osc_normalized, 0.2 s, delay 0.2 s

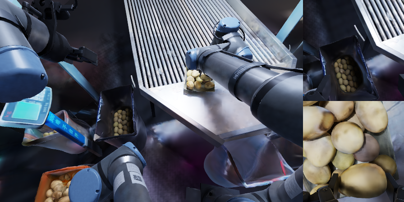R 613 -180 106, 1 1 -100, -28 -96 -1, 62. L 370 306 418, 46 -2 -89, -1 -100 2, 87. Camera 67 -1 755, 47 14 -87, 16 -98 -7

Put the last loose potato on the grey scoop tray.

[0.003, 0.004, -0.020, 0.000, 0.000, 0.000, 0.50, 0.000, 0.000, 0.000, 0.000, 0.000, 0.000, -1.00]
